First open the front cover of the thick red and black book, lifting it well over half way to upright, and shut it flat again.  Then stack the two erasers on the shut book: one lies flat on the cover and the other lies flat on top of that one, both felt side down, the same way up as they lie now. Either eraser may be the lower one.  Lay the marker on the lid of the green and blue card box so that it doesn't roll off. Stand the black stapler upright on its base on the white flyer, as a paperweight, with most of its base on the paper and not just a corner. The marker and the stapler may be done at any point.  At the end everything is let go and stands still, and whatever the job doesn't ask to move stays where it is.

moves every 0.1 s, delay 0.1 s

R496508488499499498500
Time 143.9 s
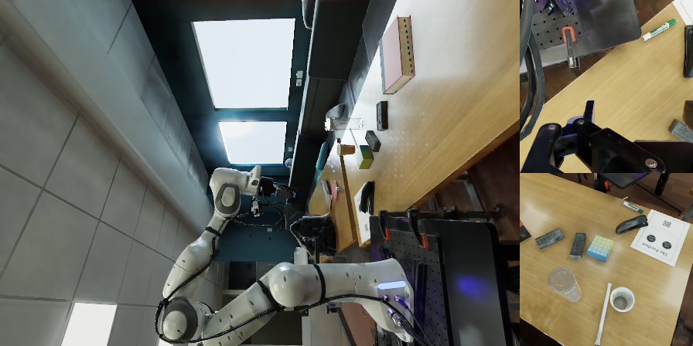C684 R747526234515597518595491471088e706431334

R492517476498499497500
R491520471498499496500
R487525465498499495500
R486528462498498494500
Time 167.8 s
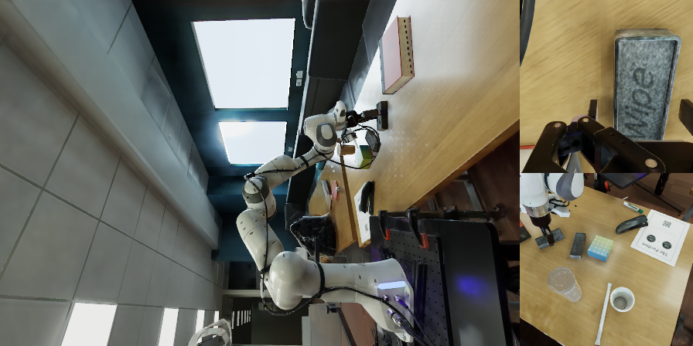C684 R773620142497599485599501486082e749484239

hold
R500499500500500500460
R500499501500500500460
R500499501500500500460
R500499501500500500460
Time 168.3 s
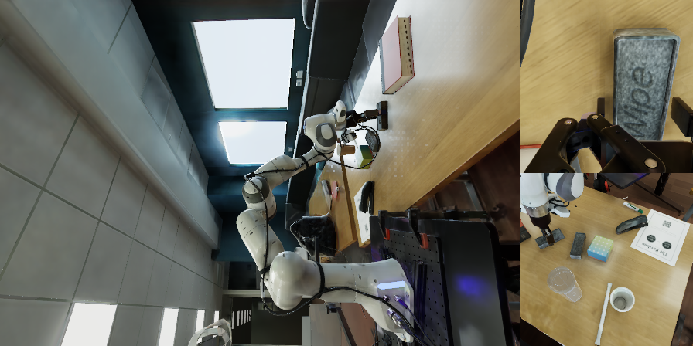C684 R773620142497599485599501486069e749484239

R500499501500500500460
R500499501500500500460
R500499501500500500460
R499499501500500500460
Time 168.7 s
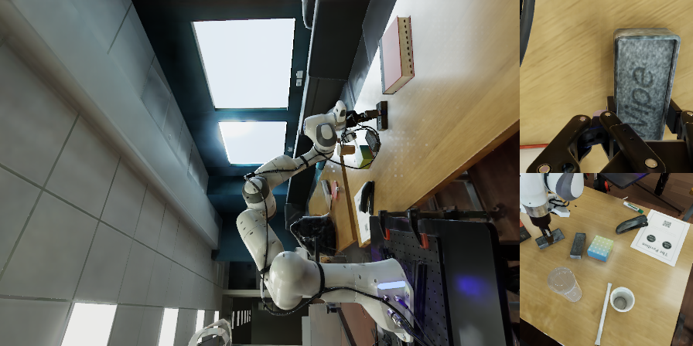C684 R773620142498599485599500486050e749484239

R499481501
R499463501
R491445494500498500490
R480433491501497501490
R467443490503497502490
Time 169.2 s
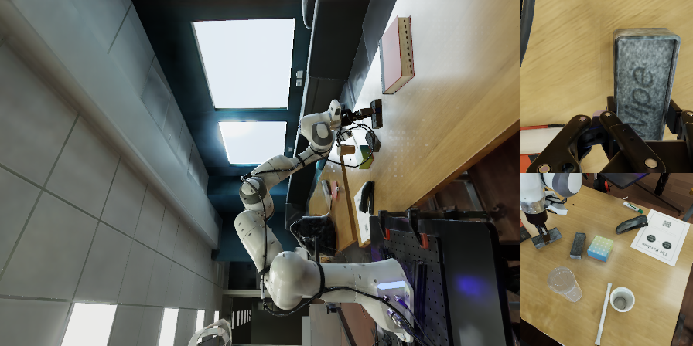C684 R774612138499598482599498487050e748481240

R459458489504498502490
R454473487504498502490
R462486492504498502490
R465491489504498502490
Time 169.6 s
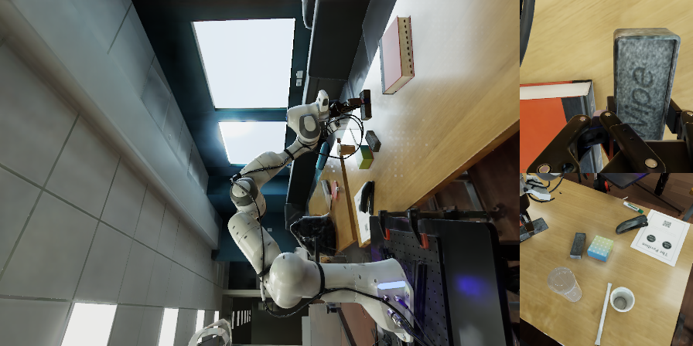C684 R764600131500598482599498489050e743474240

R468491485504498502490
R467490479504498502490
R474492481503498502490
R472495478503498502490
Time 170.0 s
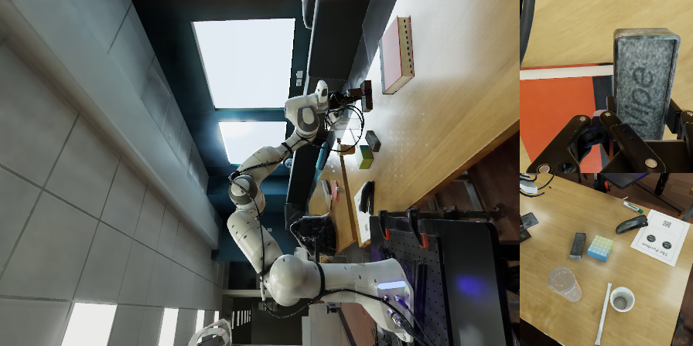C684 R755597127500599483599499490050e739474238

R470498476503498502490
R466499472503498502490
R472500477503498502490
R470501475503498501490
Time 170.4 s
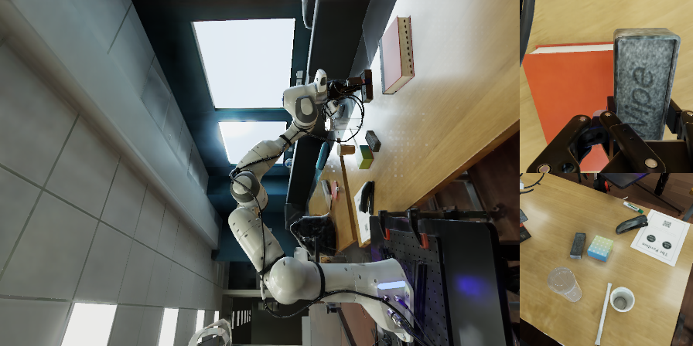C684 R747595120500599483600499491050e734476235

R471502475503498501490
R471502474502498502490
R472502475502498502490
R481503483502498502490
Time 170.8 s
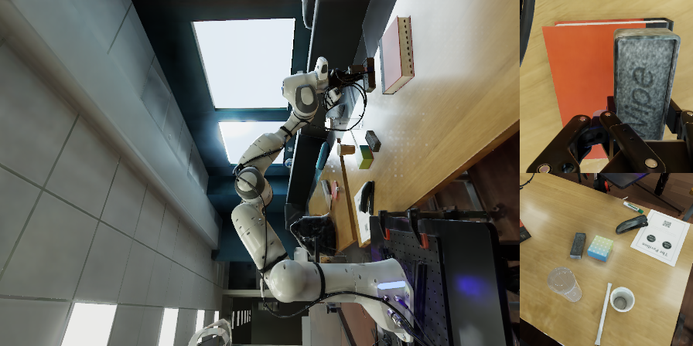C684 R738594112500599483600498492050e729480231

R488509488503498502490
R492514492503498502490
R493516494503498502490
R493516494502499502490
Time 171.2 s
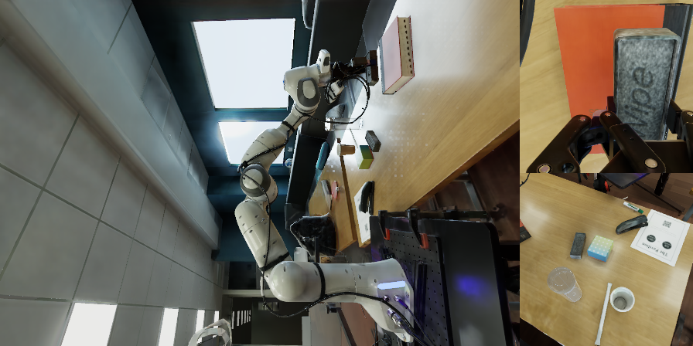C684 R733595108501599483600498493050e726485229

R492513495502499502490
R492511495502499502490
R493509495502499502490
R493509496502499502490
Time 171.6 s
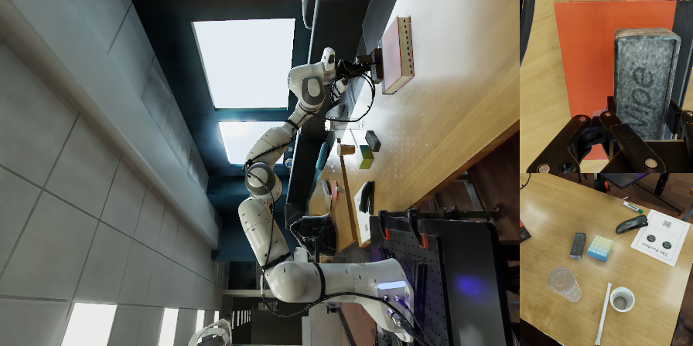C684 R732600106501599483600498494050e725490227

R493508497502499502490
R494506498503499502490
R495504499503499502490
R496502500503499502490
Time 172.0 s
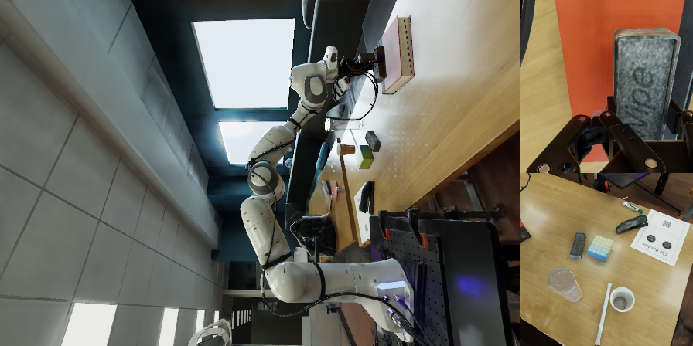C684 R731602105501599483600498494050e724492227

R496501500502499502490
R496501501502499502490
R496501501503499502490
R497501501
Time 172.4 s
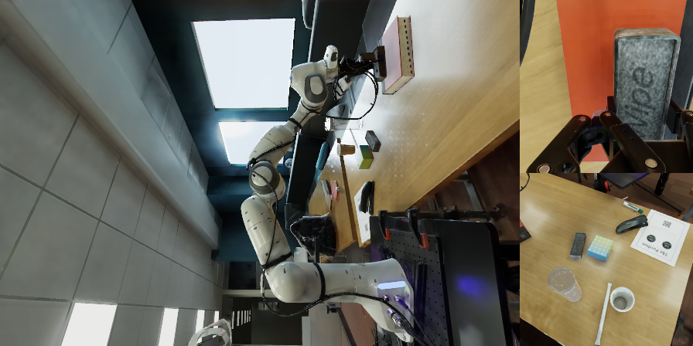C684 R731602105500599484600499495050e724493226

R498501500
hold
hold
hold
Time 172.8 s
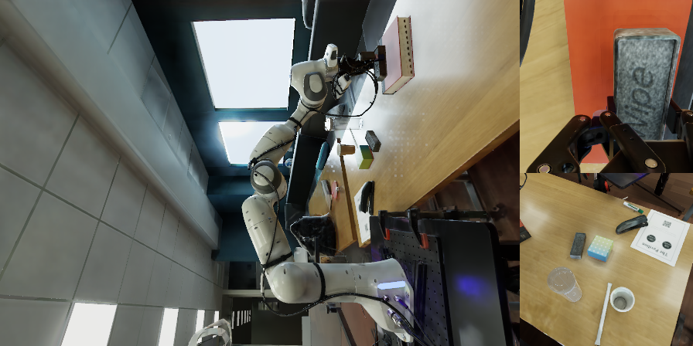C684 R730602105499599486600500496050e723494226

hold
hold
hold
hold
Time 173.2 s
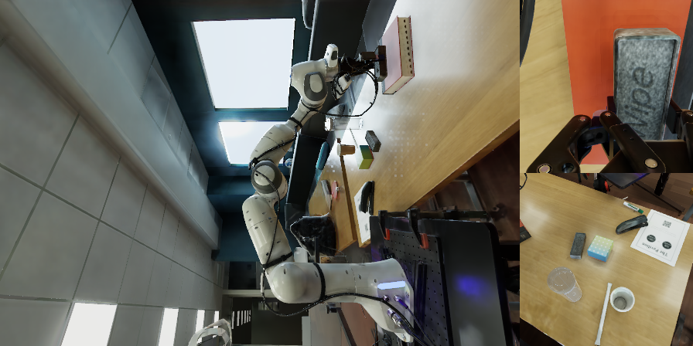C684 R730602105499599486600500496050e723495226

hold
R500504501
R500507501
R500510501
R500512500
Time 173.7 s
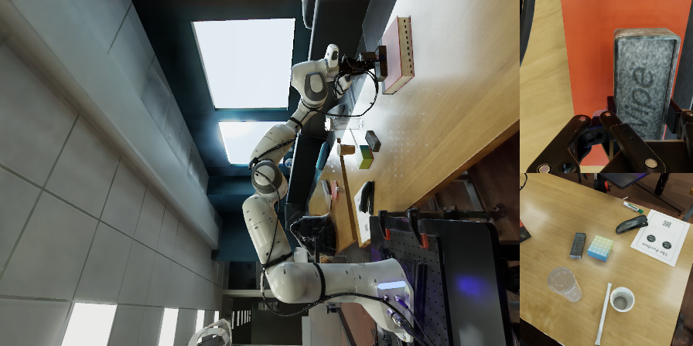C684 R730603105499599486600500495050e723495226

R500512499
R500511498
R500510497
R500506496
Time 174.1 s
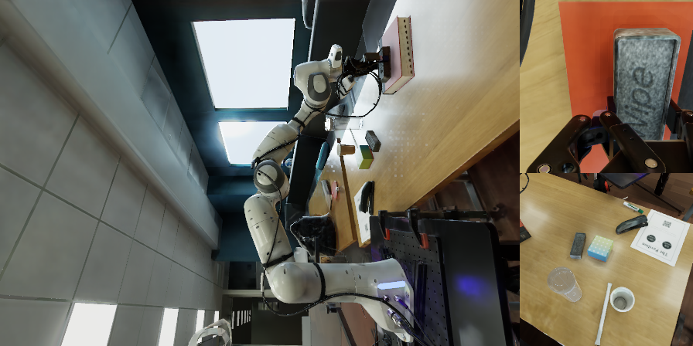C684 R730607106499599487600501495050e723497225

R500504495
R500501495
R499501495
R499501496
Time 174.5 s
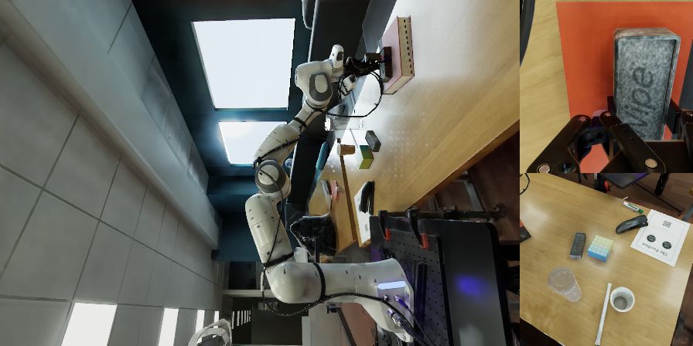C684 R730608106499599487600501495050e723498225

R499501496
R499501497
R500501497
R500501497
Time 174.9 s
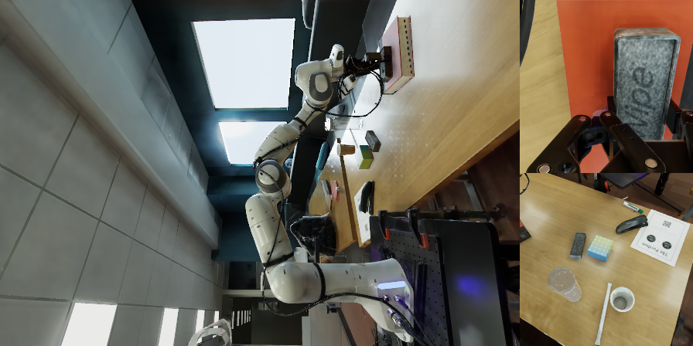C684 R730608106499599487600501495050e723498225

R500500498
hold
hold
hold
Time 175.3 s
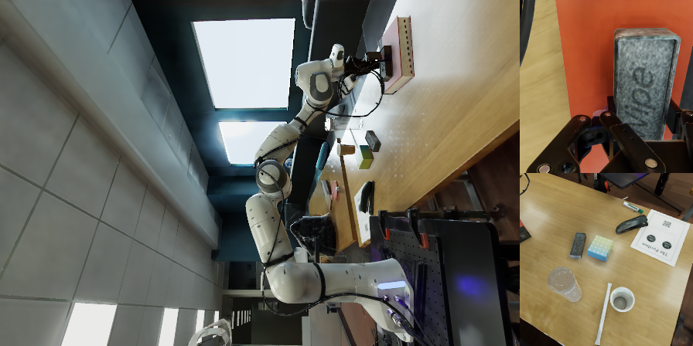C684 R730608105499599486600500495050e723499225

hold
hold
R500500501500500500538
R500500501500500500538
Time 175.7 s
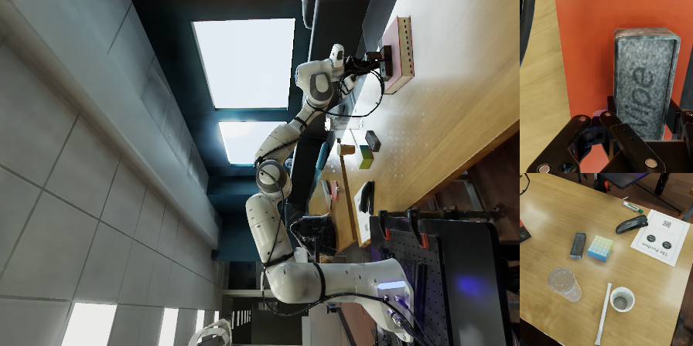C684 R730608105499599485600500495050e723499225

R500500501500500500539
R500500501500500500530
R500484502500497500521
R500468502500495500511
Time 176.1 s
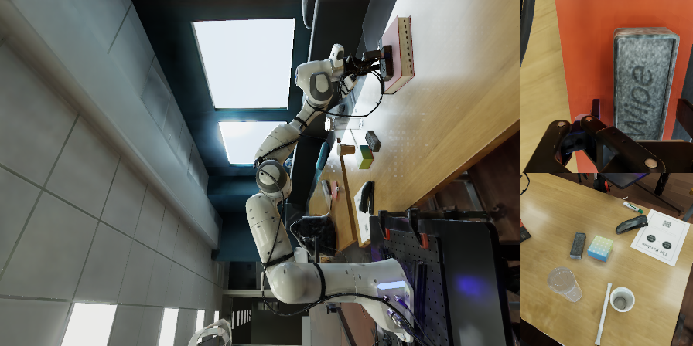C684 R730608105499599485600500495078e723499225

R511462511500489500500
R522461523501484499500
R525469529502484499500
R530481537503486500500
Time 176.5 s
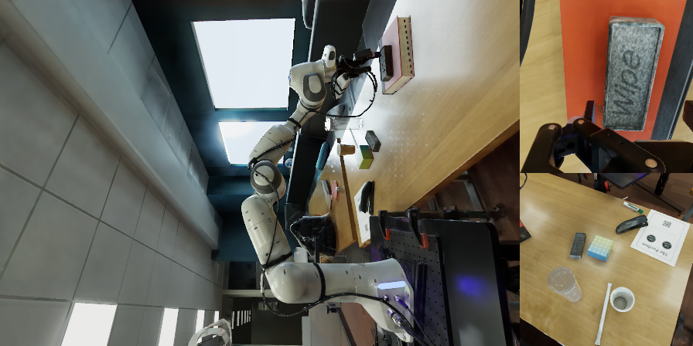C684 R733600104501599483600500504088e723492226

R532489542503488501500
R534495545502489501500
R526496539502491501500
R525496539502491501500
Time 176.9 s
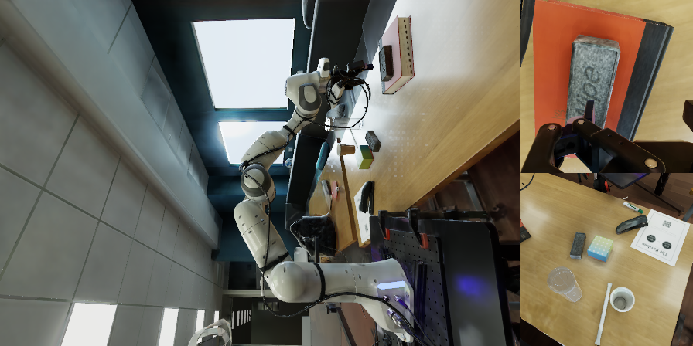C684 R744598112503599484599499515088e726484229

R525495539501490501500
R528495541501489501500
R522495536501491501500
R523495537501491501500
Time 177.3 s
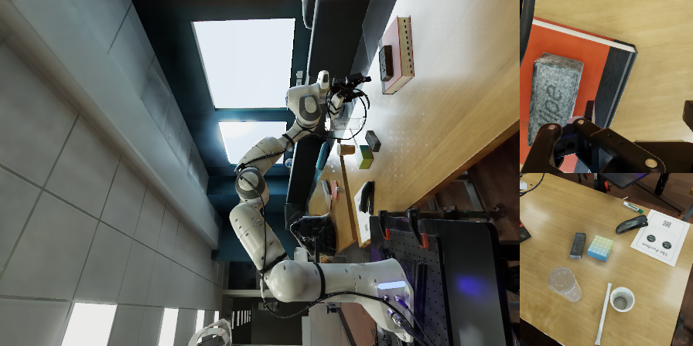C684 R754599121504599485597499524088e730478232

R524495537501490501500
R527496540501489501500
R520495534501491501500
R521495534501491501500
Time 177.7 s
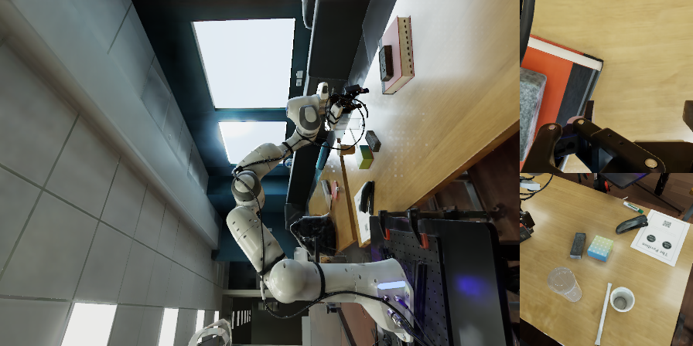C684 R763600129506599486595499532088e733474235

R522495535500490501500
R526496537500489501500
R519496532500491501500
R520496533501491502500
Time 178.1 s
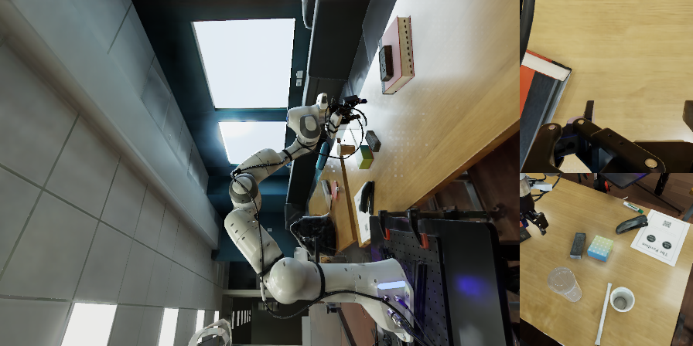C684 R773601137507599486591499541088e736471238

R521496533501490502500
R525496535500489501500
R519495530500491501500
R519496531500491501500
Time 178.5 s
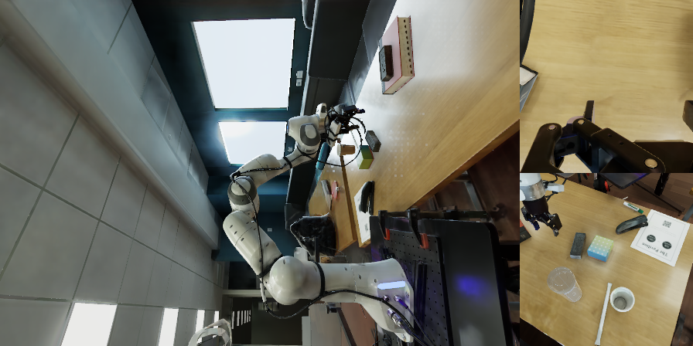C684 R782602145508599487587499549088e739469240

R520496532500491502500
R523496533500490501500
R518496529500491501500
R515496526500492501500
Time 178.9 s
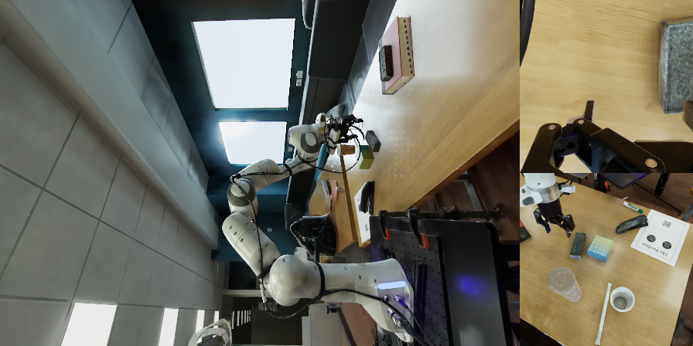C684 R792603154510599488583499556088e742468243

R510495522500493502500
R508495520500494502500
R506495517500494502500
R504495515500495501500
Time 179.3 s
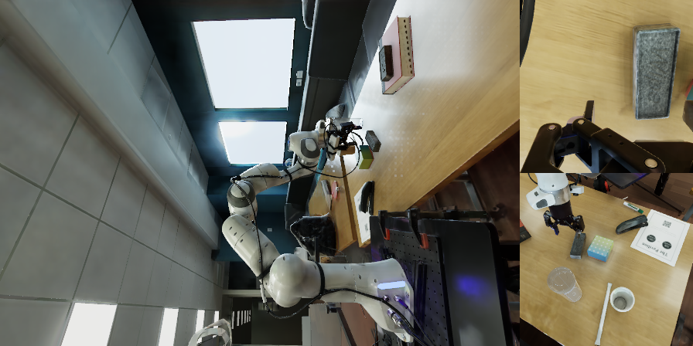C684 R798604160510599488579499562088e744467245

R501494513500496501500
R499494511500497501500
R498494511500497501500
R498494511500497501500
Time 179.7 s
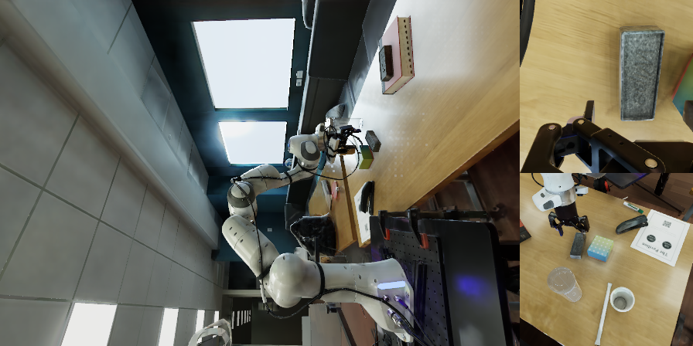C684 R802604162511599489577499564088e745467245

R499494511500497502500
R497494509500497502500
R495494507
R492494505
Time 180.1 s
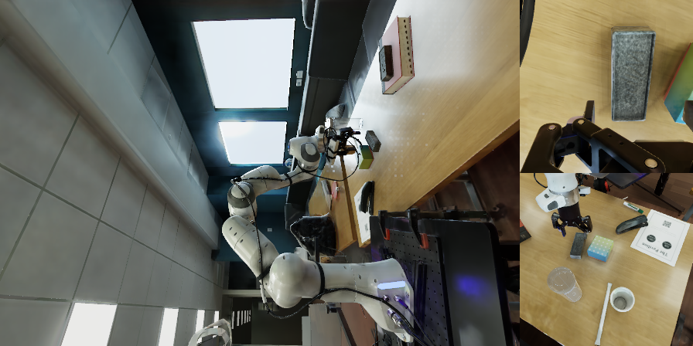C684 R803604164511599489575499566088e746467246

R491494504
R490494504
R491494503
R492495502
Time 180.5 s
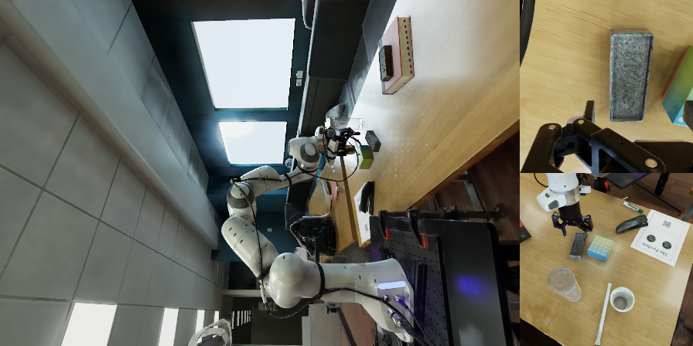C684 R803604165511599489575499566088e746466246

R495497502
R498499502
hold
R502502500
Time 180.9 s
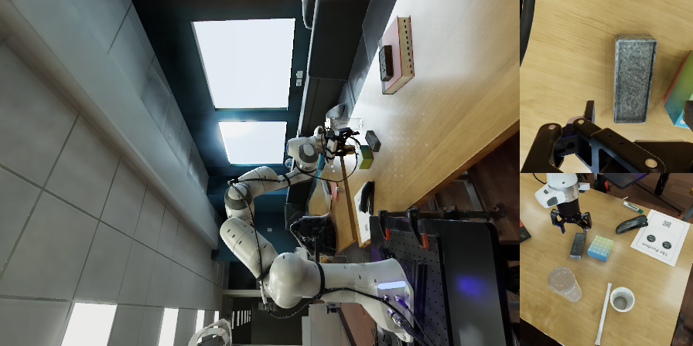C684 R801602165510599489574500567088e745465247

R502502499
R501502499
R501502499
R501502499
R501502499
R501502499
R501502499
R503515499500501499476
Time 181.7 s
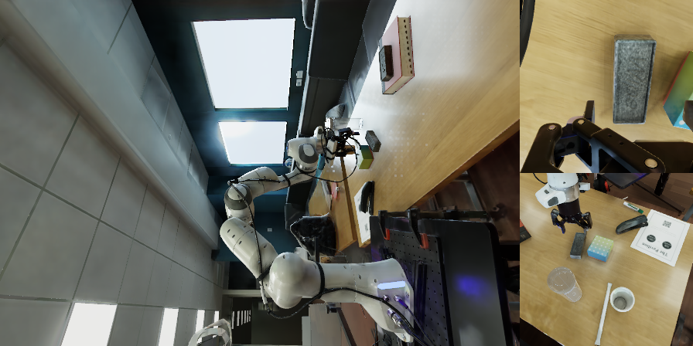C684 R801602166509599489574500567088e746465247

R504526499500501499476
R504527498500501499479
R507529495499501499489
R510528492
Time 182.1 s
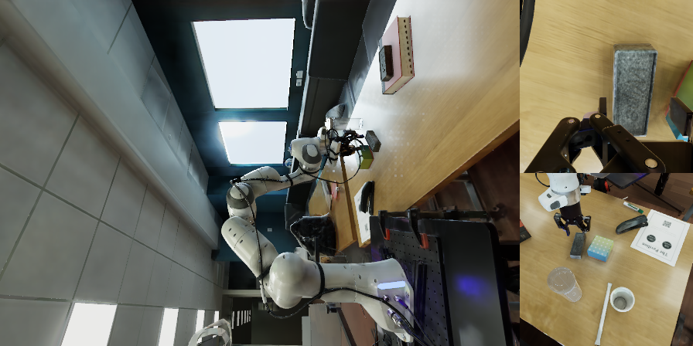C684 R800607167508599491575500566065e746467246

R511525490
R511519490498501498500
R510517490498501498500
R510514490498501498500
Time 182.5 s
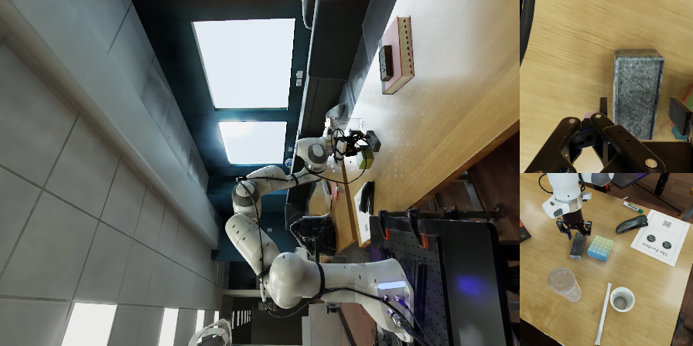C684 R800614167508599491575500566065e748472244

R510514491497501498500
R510514491497501498500
R509514492498501498500
R509514492
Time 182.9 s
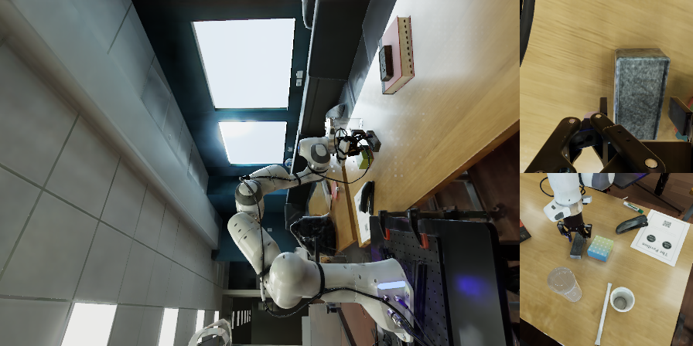C684 R801617167508599491575500566065e749474244

R508512491498501498500
R508509492498501498500
R508506492498501498500
R508504493498501498500
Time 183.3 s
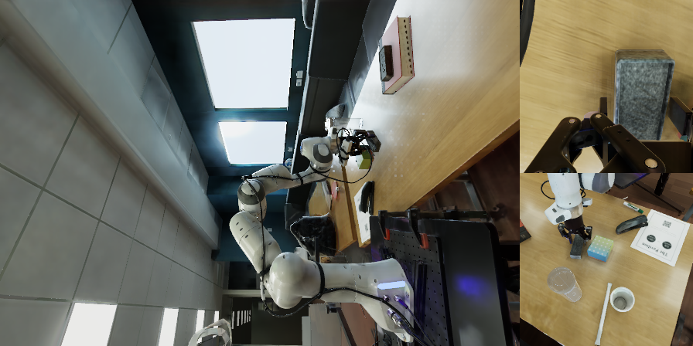C684 R801619166508599491575500566065e749476243

R507503493498501498500
R506503495
R505503497
R503502499
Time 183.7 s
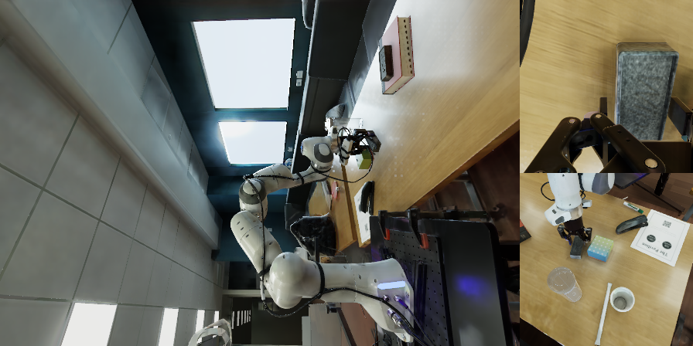C684 R803620165509599489575500566065e750478242

R502501500
hold
hold
hold
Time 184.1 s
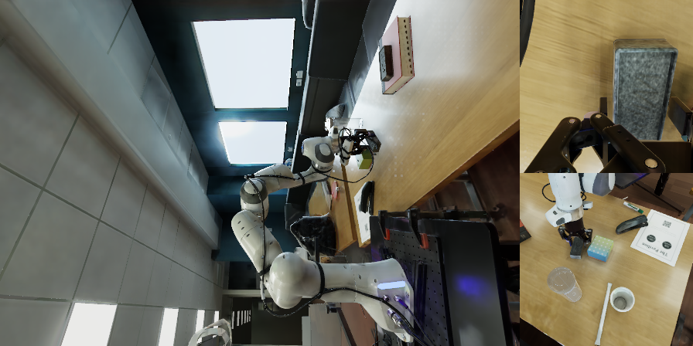C684 R804620164510599489575500566065e750479242

hold
hold
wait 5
R499499501500500500460
R499499501500500500460
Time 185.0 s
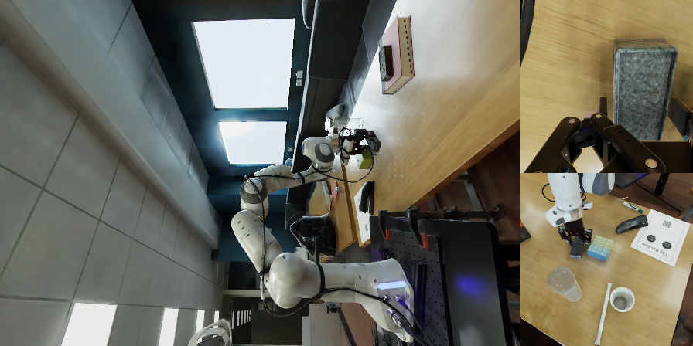C684 R803620164510599489576500566063e750479242

R499499500500500500460
R499498500500500500460
R499499501500499500460
R499498501500499500460
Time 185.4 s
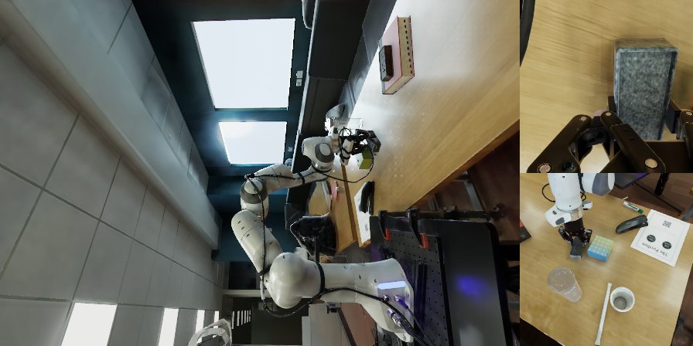C684 R803620164510599489576500565049e750479242

R499498501500499500460
R499498501
R499481501500502501490
R499463501500504501490
R485451491500511501490
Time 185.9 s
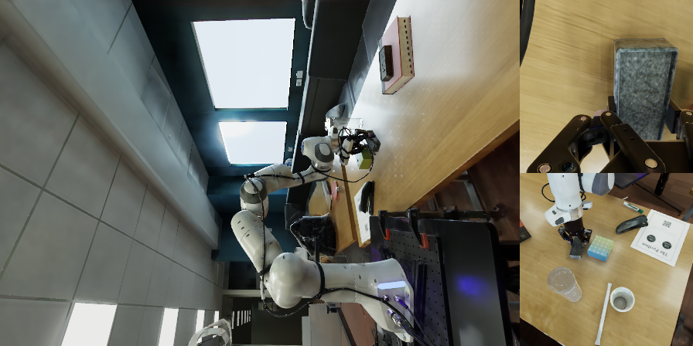C684 R804619164511599488576499565049e749477242

R469446485501516501490
R457456481502516502490
R453468481503514502490
R454479482504512502490
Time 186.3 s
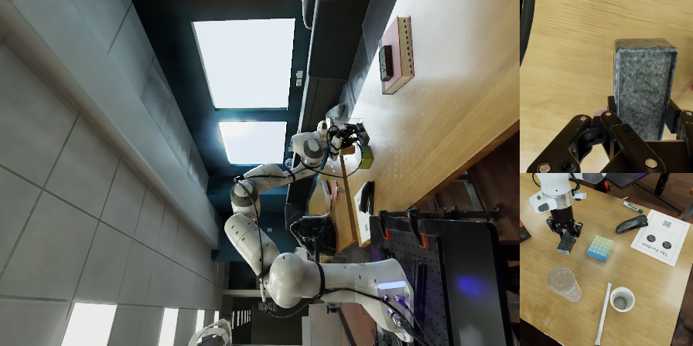C684 R798605156510598485583501556049e746470244

R466489489504509501490
R469491489504509501490
R470491486503509500490
R468489482503510500490
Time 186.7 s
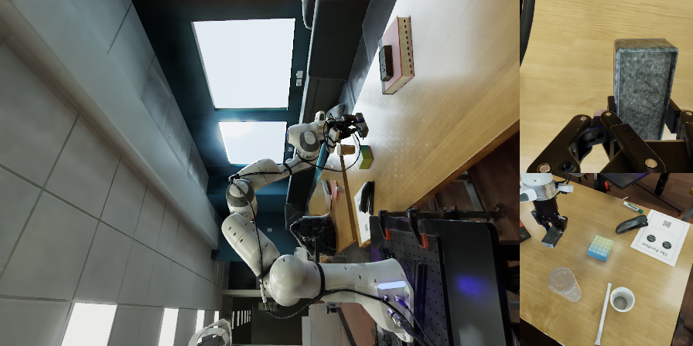C684 R786601149508598484587501549049e741467243

R474489484503509500490
R473489481503509500490
R473488479503510500490
R470488475503511500490
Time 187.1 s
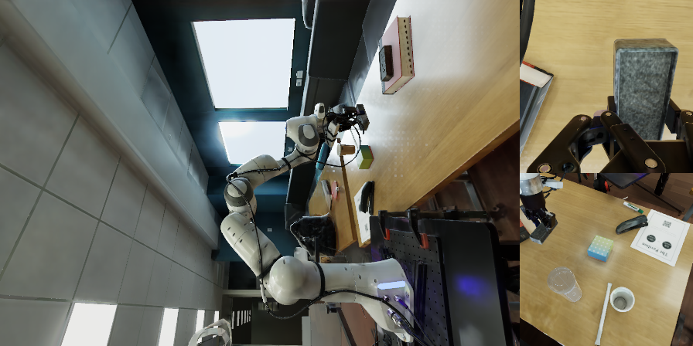C684 R776599143506598484591501542049e737467241

R476490479503509500490
R475491478503509500490
R474491477503510499490
R471492473503511499490
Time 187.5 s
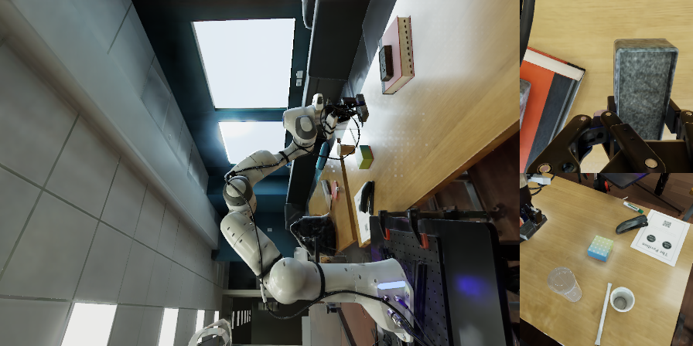C684 R766595136505599483594501534049e734467239

R477494477503509499490
R477495475503509499490
R476497473503509499490
R473497470502510500490
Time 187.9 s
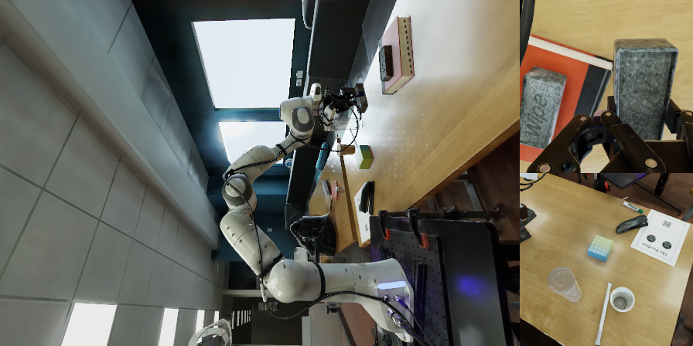C684 R756592129504599484596501527049e730467238

R479499474502509500490
R479498473502508499490
R478498472503508499490
R474497469503509499490
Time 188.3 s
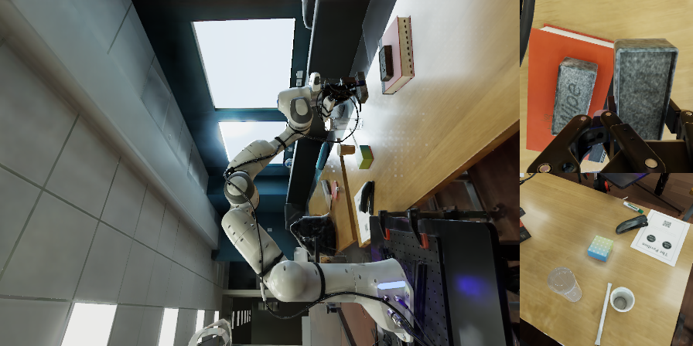C684 R747589122502599483598501519049e727470235

R479498473502507499490
R479500471502508499490
R481502472502508499490
R482503473502508499490
